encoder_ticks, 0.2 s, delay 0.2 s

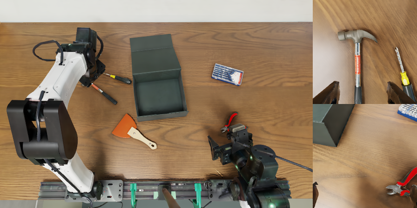R joints 7 1 10 -44 -10 -8, 183 -201 106, 78 26 -57, 32 -95 0, 91. L joints -1 111 85 -50 -13 -50, 418 286 99, 23 23 -95, 77 -63 3, 43. Camera 64 34 789, 33 0 -94, 0 -100 0
2132,2057,2162,1550,1933,1960,91,2035,3311,3016,1481,1902,1481,43

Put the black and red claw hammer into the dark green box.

2132,2057,2162,1550,1933,1960,91,2046,3362,2937,1584,1901,1480,42
